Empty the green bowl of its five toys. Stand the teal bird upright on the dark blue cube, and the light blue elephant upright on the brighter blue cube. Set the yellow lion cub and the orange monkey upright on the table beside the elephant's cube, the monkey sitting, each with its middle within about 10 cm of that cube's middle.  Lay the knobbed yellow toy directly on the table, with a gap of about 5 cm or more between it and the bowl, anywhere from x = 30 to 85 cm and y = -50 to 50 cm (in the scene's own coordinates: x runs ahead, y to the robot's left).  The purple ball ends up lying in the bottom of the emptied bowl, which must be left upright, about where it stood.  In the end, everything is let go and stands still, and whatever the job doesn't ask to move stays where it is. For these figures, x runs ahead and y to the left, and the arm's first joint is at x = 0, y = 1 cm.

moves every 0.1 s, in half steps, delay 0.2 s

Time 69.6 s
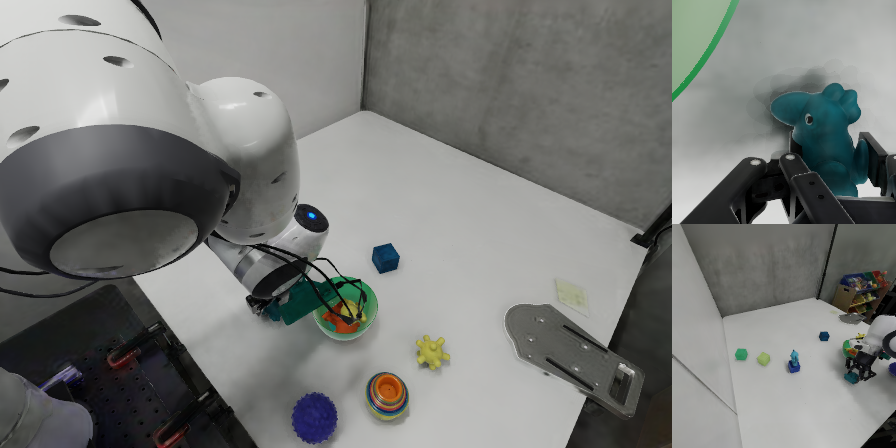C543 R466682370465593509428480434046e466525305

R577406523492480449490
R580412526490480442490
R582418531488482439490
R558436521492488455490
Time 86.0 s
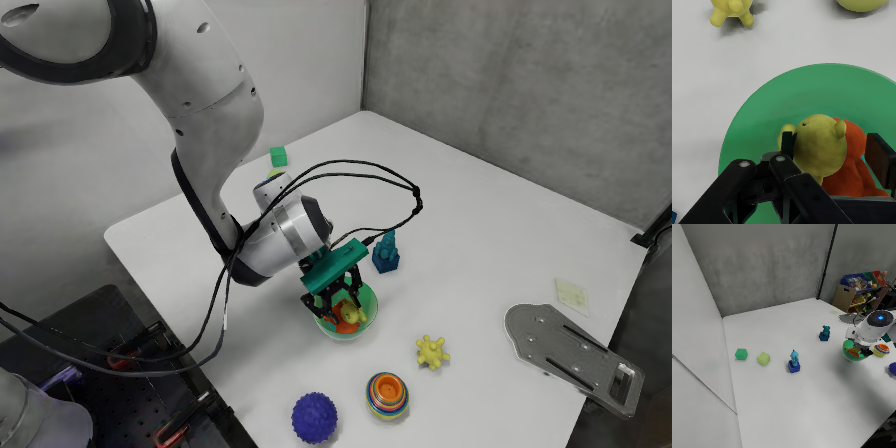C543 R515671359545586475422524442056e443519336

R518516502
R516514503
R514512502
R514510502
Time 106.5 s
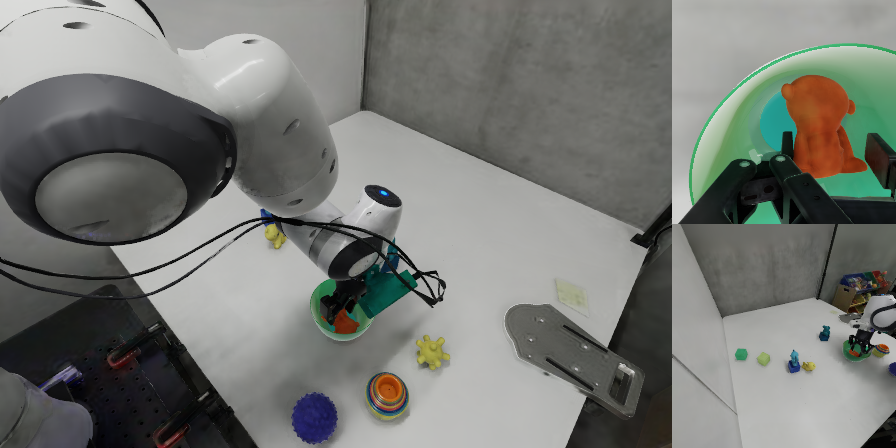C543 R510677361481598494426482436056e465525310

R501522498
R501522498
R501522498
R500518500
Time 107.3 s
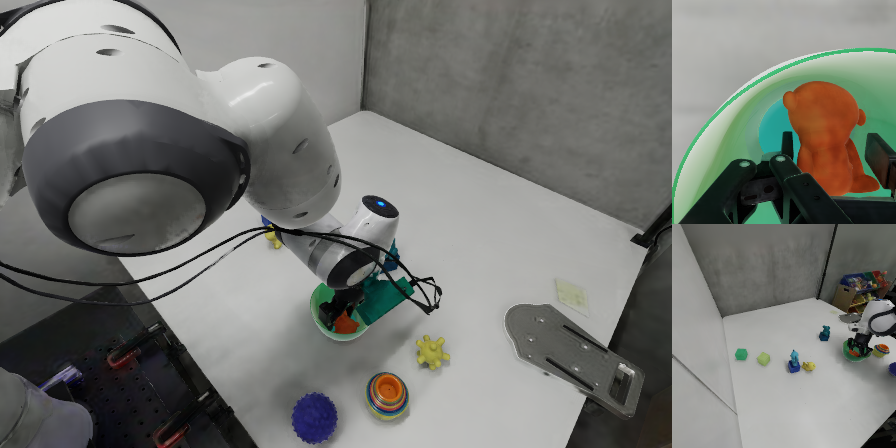C543 R509683361481598494426482435056e467529312

hold
hold
hold
hold
hold
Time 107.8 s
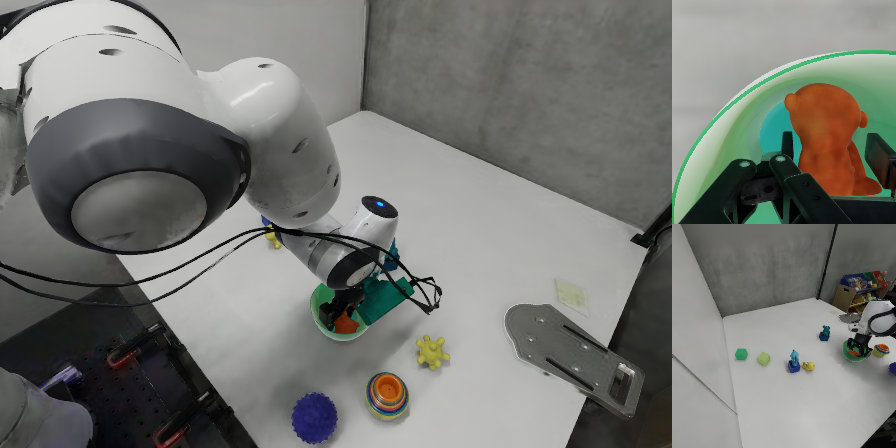C543 R509683361482598494426482435056e467529312

hold
hold
hold
hold
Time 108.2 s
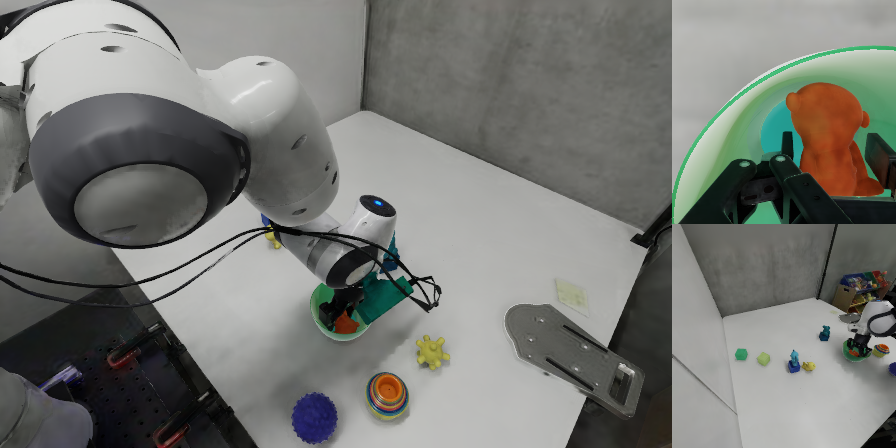C543 R509683361482598493426482435056e467529313

hold
hold
R500498500500500500460
R500498500500500500460
R500498500500500500460
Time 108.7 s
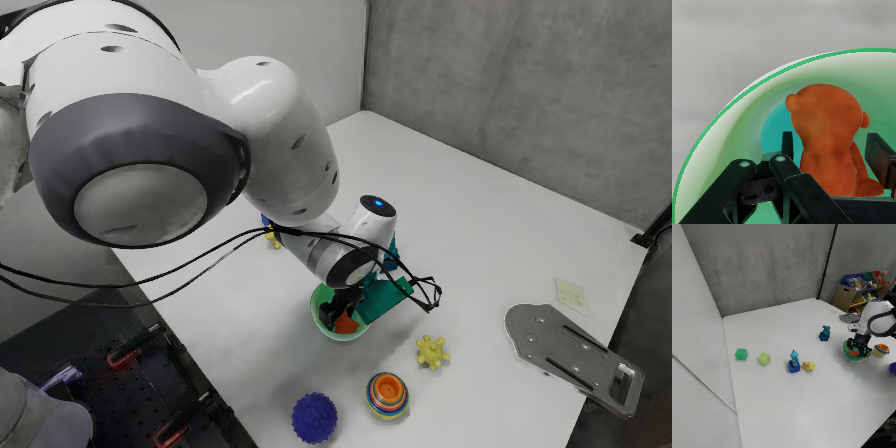C543 R509683361482598493426482435055e467529313

R500498500499500502460
R498498499499500502460
R498498499499500502460
R498500499499500502460
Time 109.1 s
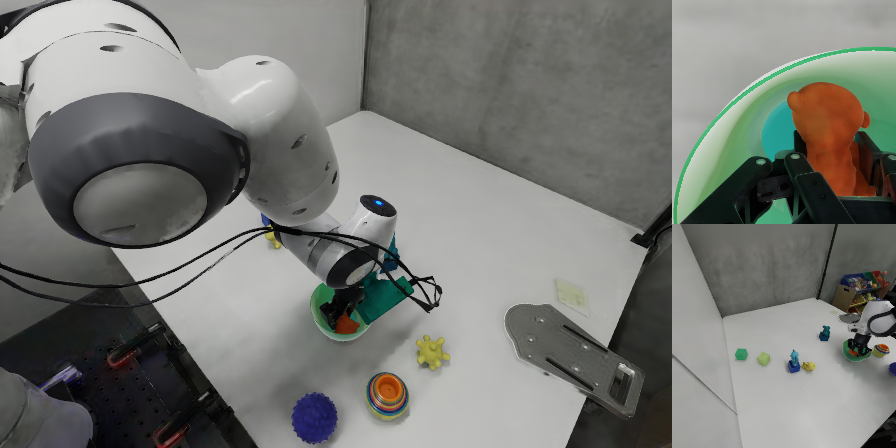C543 R510683361482598493426482435040e466529313

hold
hold
hold
hold
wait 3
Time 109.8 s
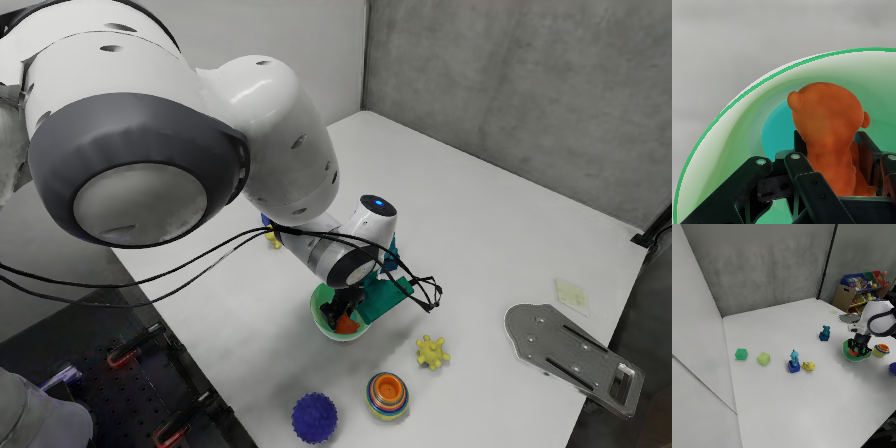C543 R510683361482598493426482435040e466529313

hold
R499482502
R499466502
R499444502
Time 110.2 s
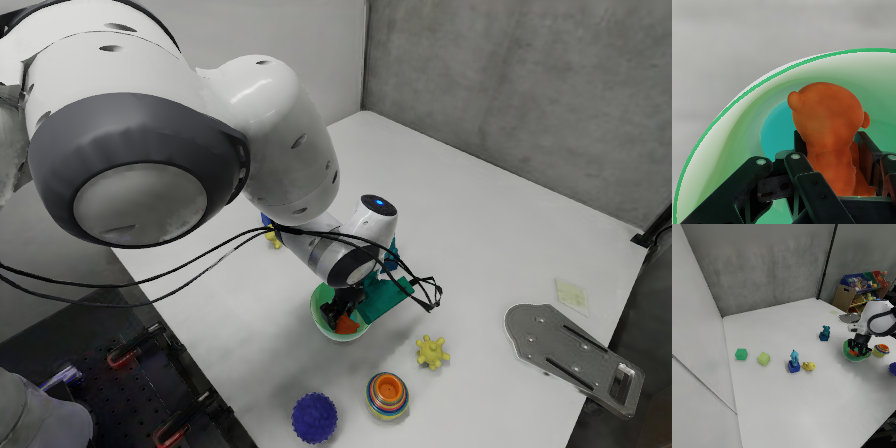C543 R509683361482598492426481435040e466529313

R499428497
R495400496
R490376492
R467372504499490497490
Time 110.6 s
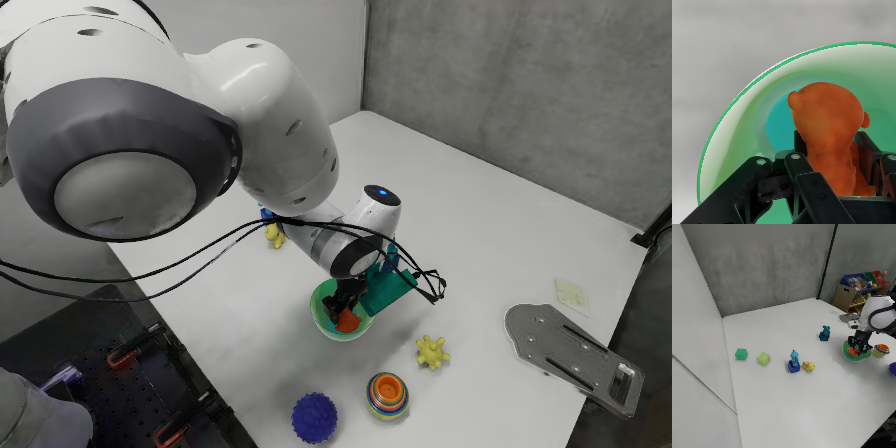C543 R511677362482598492426481435040e465525312

R448374512497478495490
R422406525494464492490
R407434533493456489490
R424464521493462489490
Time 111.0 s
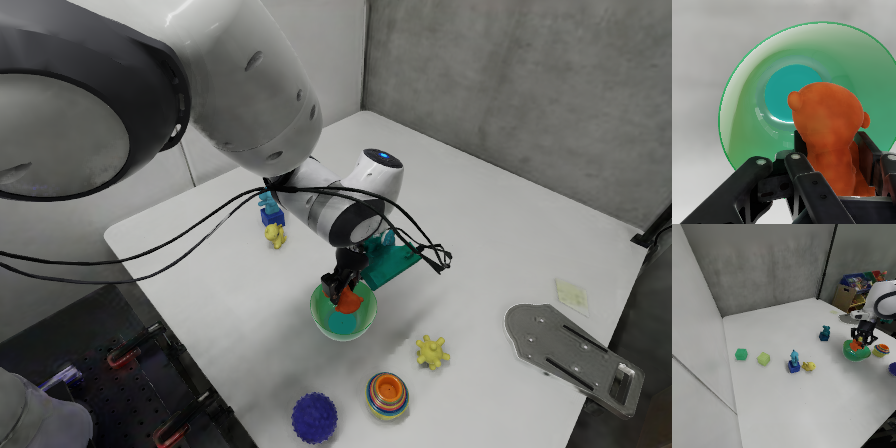C543 R509660365483598491428482433040e458516310

R425482524490460491490
R429490525489456488490
R445494520490464491490
R439498526490462491490
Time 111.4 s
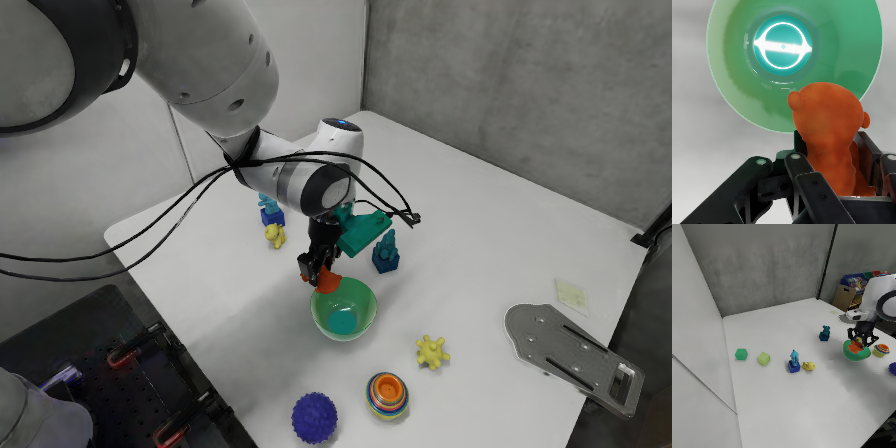C543 R497655371489598485442481421040e451509313

R437500532489460490490
R448500525490468491490
R442506529490466491490
R436512534488462492490
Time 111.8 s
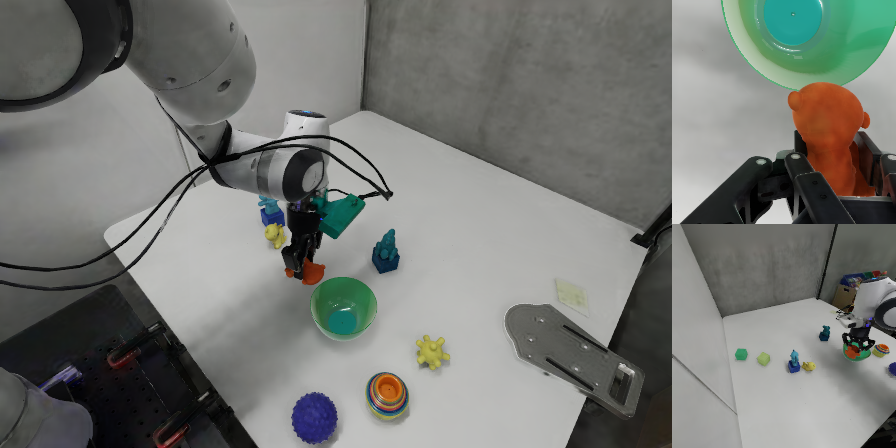C543 R488655376496598478458479412040e447508318

R447512527490468492490
R441524533487466494490
R439534539487464494490
R448536536489468496490
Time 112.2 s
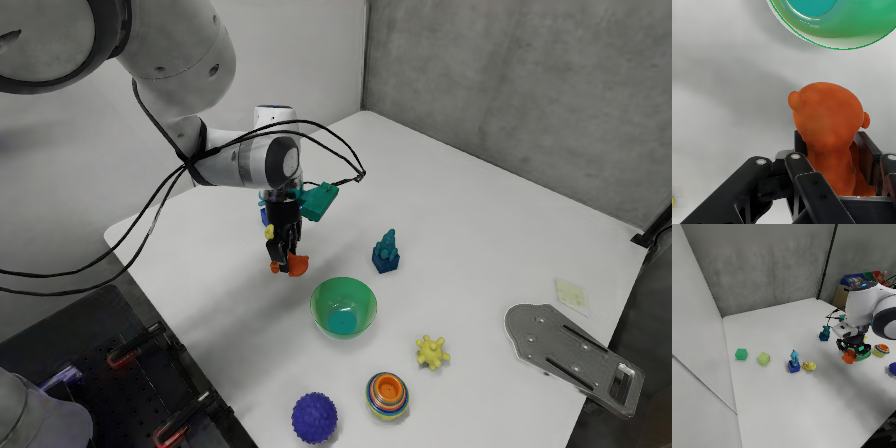C543 R479656381503596473473474407040e444509323

R446546541487468496490
R447552546486466498490
R453554546486468498490
R456566544488472498490
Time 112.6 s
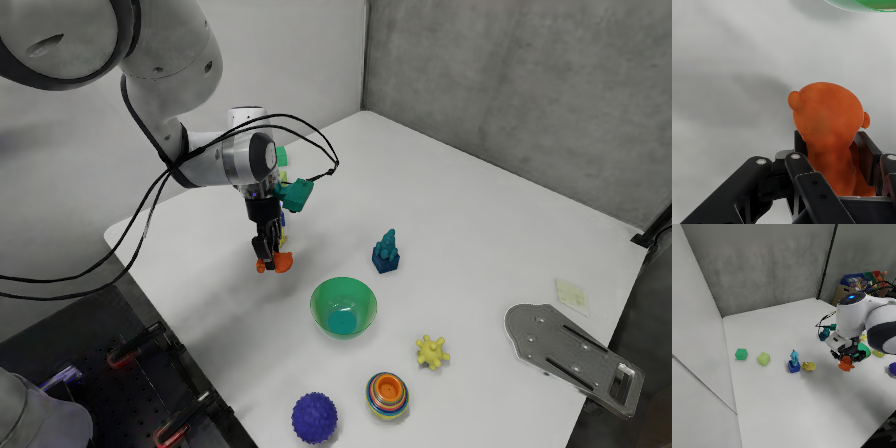C543 R470660385510594467489468406040e442512329

R464570539490476499490
R474570534492480498490
R485562527494486498490
R496556520497490497490
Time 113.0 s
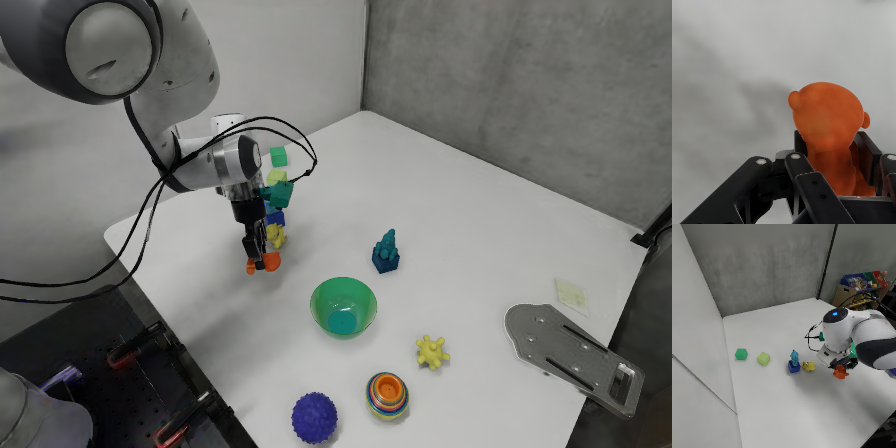C543 R462668390515592463502462408040e441518336

R502548513499494497490
R505542510
R506538508
R506530508
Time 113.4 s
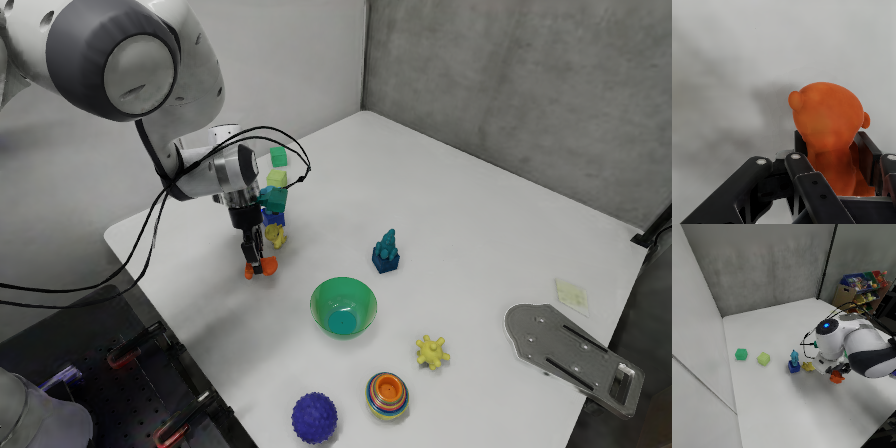C543 R460674392516591461507460409040e442523341

R503528509
R503528509
R501530511
R501532511
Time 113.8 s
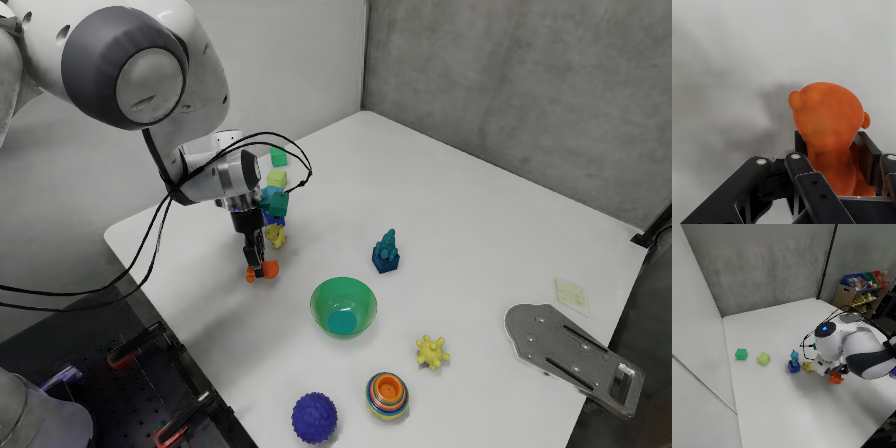C543 R461677392516590461507459409040e443526342

R501528511
R501524511
R501520511
R501516511
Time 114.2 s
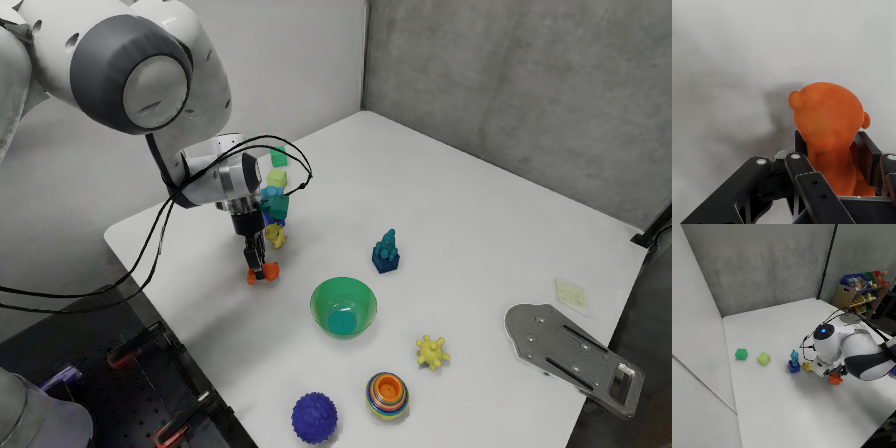C543 R461679392516590460507459409040e444528343

R499514508
R498510506
R499506504
hold
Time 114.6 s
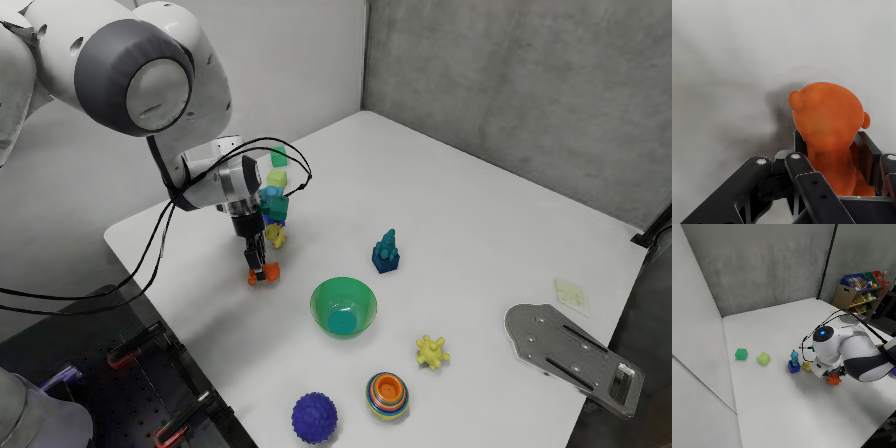C543 R461681393518590461507459409040e443529344

hold
hold
hold
hold
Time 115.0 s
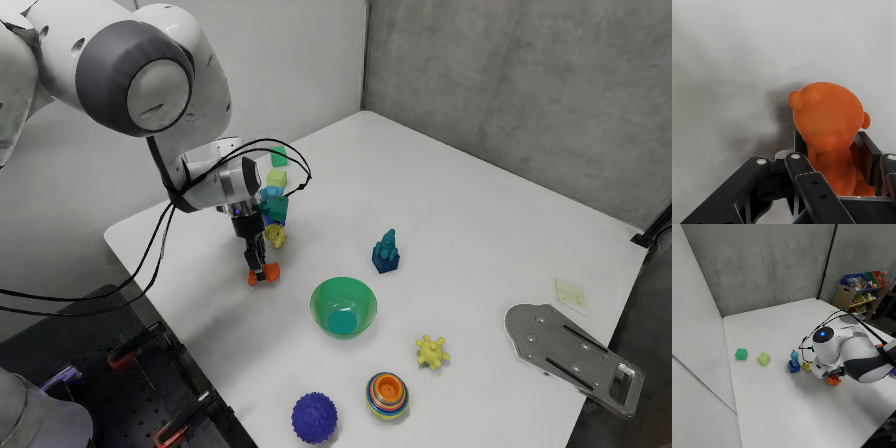C543 R461682393518591462507460409040e443529344

R501498498500500500531
R501498498500500500531
R501498498500500500531
R501498498500500500524
R501498498500500500515
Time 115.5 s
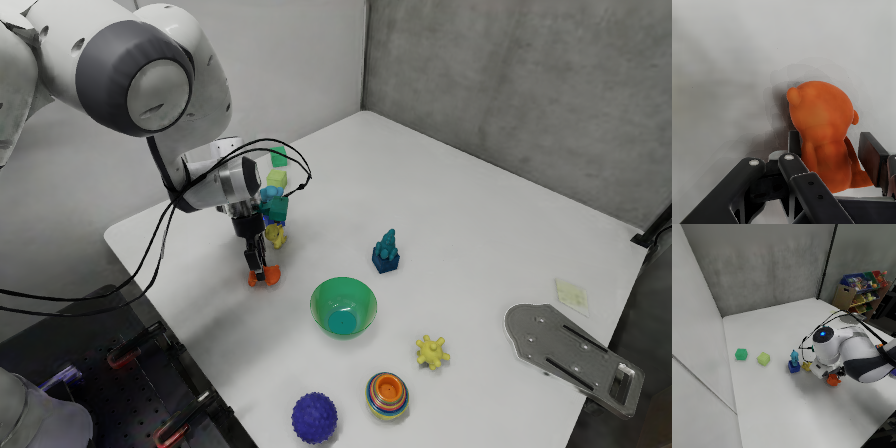C543 R461682393518591462507460409052e443529344

R501498498500500500506
hold
hold
hold
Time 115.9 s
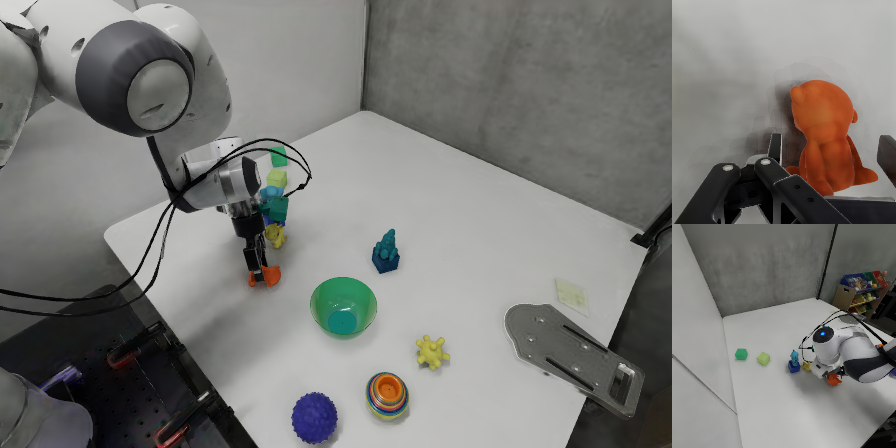C543 R461682393518591462507460409071e443529344

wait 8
R496478507
R491458516
R493440521504504506500
R494428519506508513500
R507430504513514525500
R520438490518518535500
R532452481524520544500
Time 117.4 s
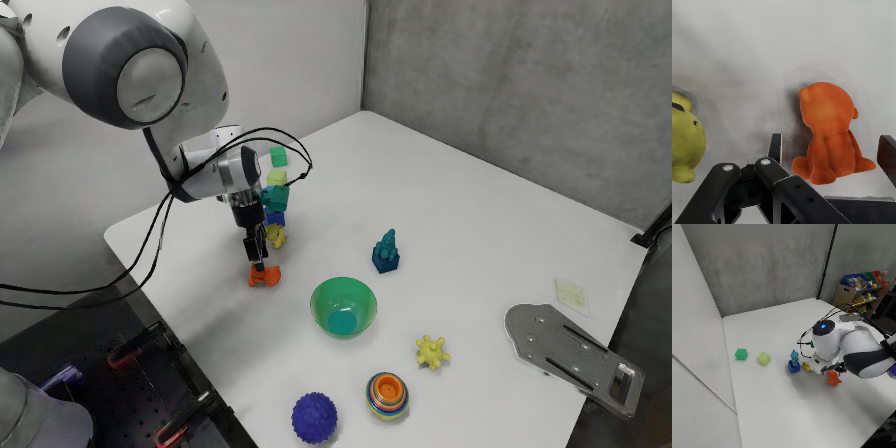C543 R461675398516593466505465407071e443525341

R534464480527520547500
R532474481529520547500
R525478487531520548500
R521480492531520548500
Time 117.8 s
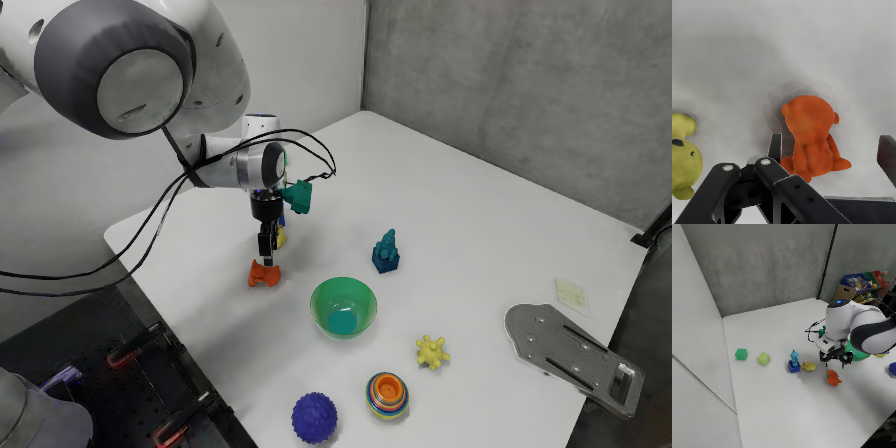C543 R468668396496597475500475403071e451521330

R520484498531520548500
R518492504532520550500
R518498508532520550500
R517504514532520550500
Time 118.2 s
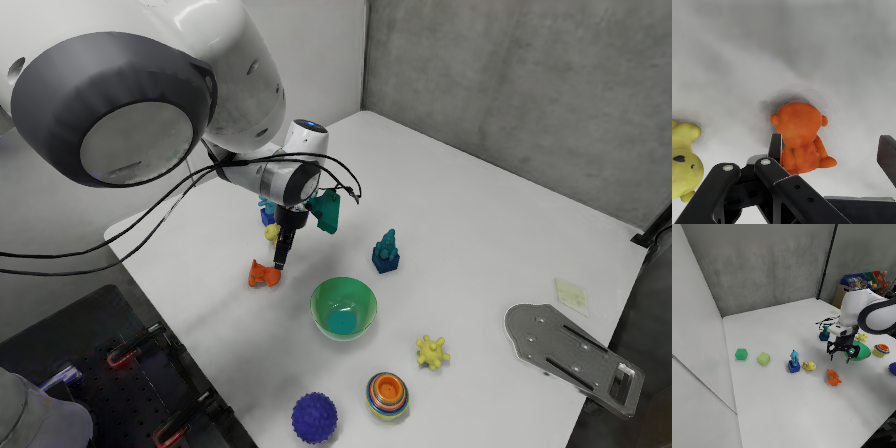C543 R475664392474596490492487401071e459521317

R516508516529520552500
R501514521522512541500
R489516528516506528500
R479516533513500519500
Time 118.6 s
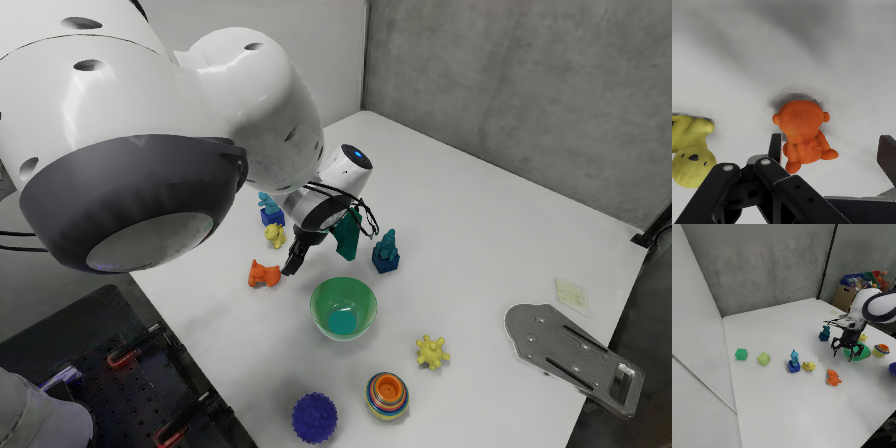C543 R479664389456590506482498402071e467526306

R472512533508498515500
R475510530507498511500
R481512525505498510500
R486512523506498508500
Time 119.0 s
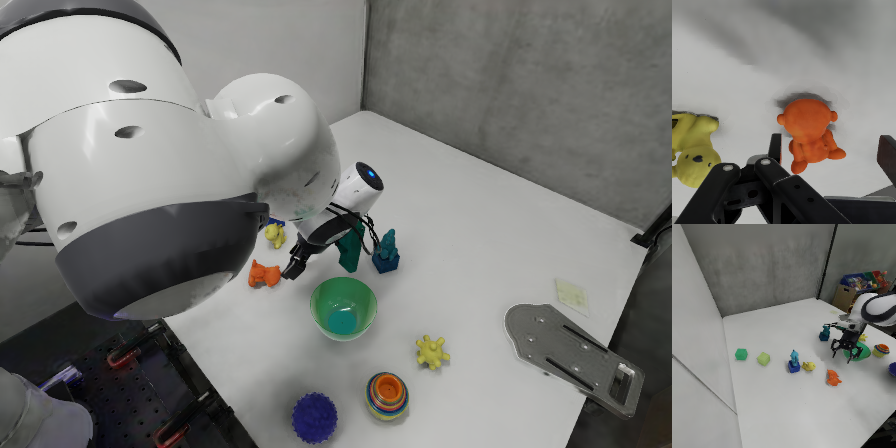C543 R477667390450586510480500402071e471532303

R491508522506498508500
R494506523506500506500
R497504522506500506500
R497502522506498506500
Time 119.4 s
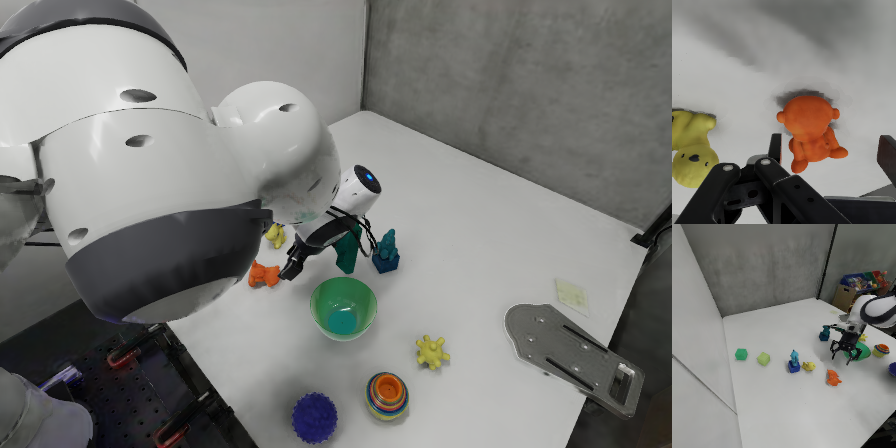C543 R476668390449585510480500402071e472533303

R497502522506498506500
R496504518504498506500
R496504511
R497502503
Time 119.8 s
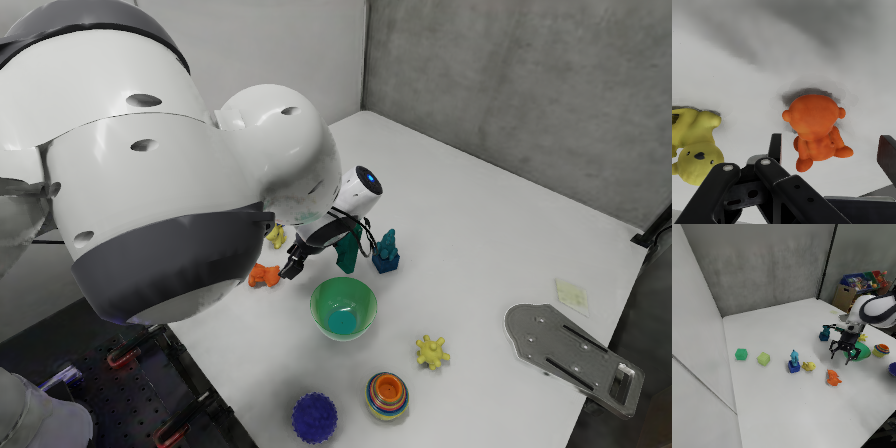C543 R476668392448585512480501402071e472534303

hold
R500498494
R502498492
R502498494
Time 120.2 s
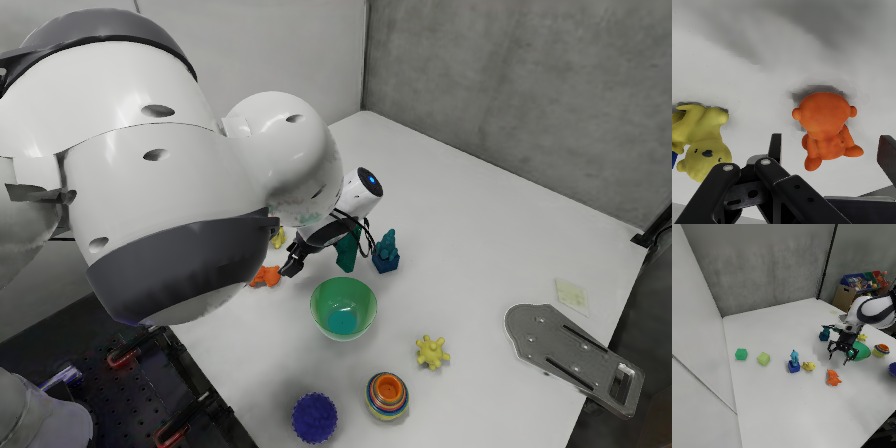C543 R475669394446583513480503402071e472536304

R499498496
hold
hold
hold
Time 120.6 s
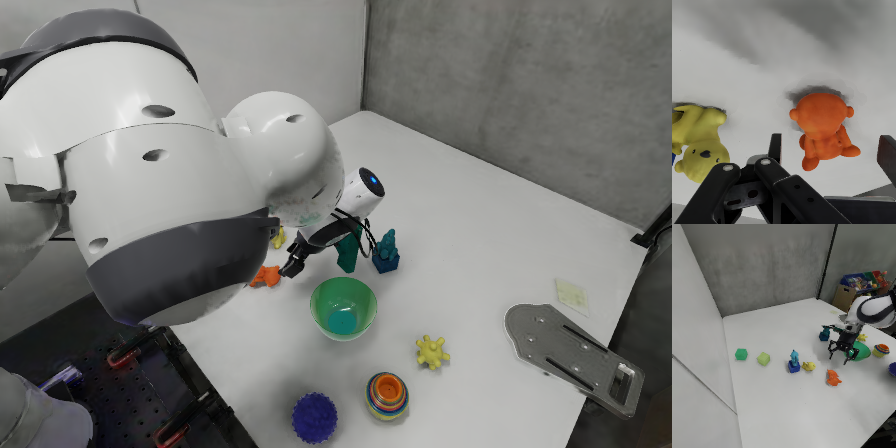C543 R475669393446583512481502402071e472536304

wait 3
R499500497499494502506
R497502497498486508506
R496508501496476513505
R496514507496468520500
R495524515498464525500
R494536519499462527500
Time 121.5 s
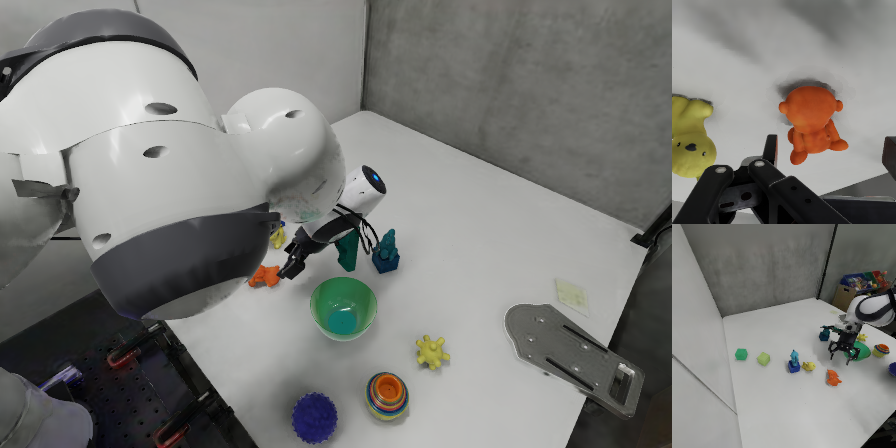C543 R474668392442581506488499401077e472537306

R493548521500462532500
R492556518500462532500
R487564515501466530500
R480572508501470528500
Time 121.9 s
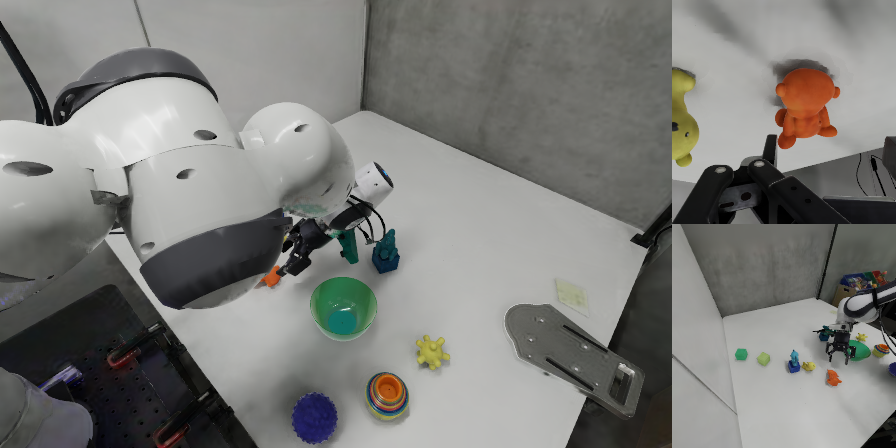C543 R471668393431572492508497400077e473546314

R477572501501480517500
R478568495501490511500
R484556491
R489544488
